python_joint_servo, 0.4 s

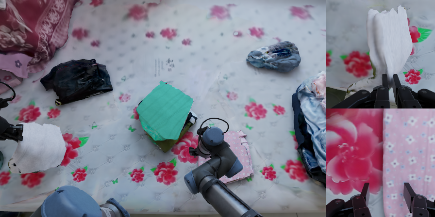R joints -54 -101 -125 -44 90 37, 442 -148 49, 0 0 -100, -4 -100 0, 50. L joints -33 -90 -95 -85 90 36, 376 644 303, 0 0 -100, 35 -94 0, 9. Camera 163 22 1062, 48 5 -88, 10 -100 0
right.servo_j([-0.948, -1.758, -2.185, -0.770, 1.574, 0.645])
right.gripper.move(0.050)
left.servo_j([-0.572, -1.572, -1.655, -1.486, 1.572, 0.621])
left.gripper.move(0.009)

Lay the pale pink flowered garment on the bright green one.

right.servo_j([-0.947, -1.771, -2.192, -0.752, 1.574, 0.646])
left.gripper.move(0.000)
